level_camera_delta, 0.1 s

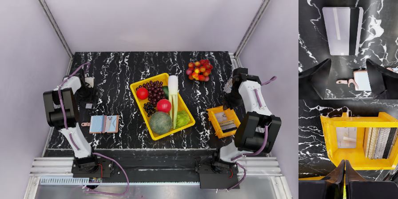R 387 841 436, 24 97 6, 24 0 -97, 0. L -358 932 508, 2 99 15, 100 -1 -5, 64. Camera 963, -1 86 50, 100 1 0

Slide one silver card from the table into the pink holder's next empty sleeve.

R500500500 L500498502501500501501
